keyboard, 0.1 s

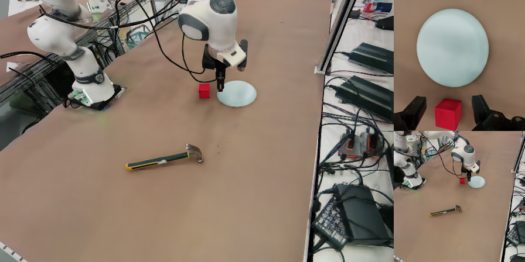R 44 540 747, 0 94 33, -9 33 -94, 63. Camera 646, -8 75 66, 99 11 0

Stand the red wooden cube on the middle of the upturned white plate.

> a8 f1 w6 k2
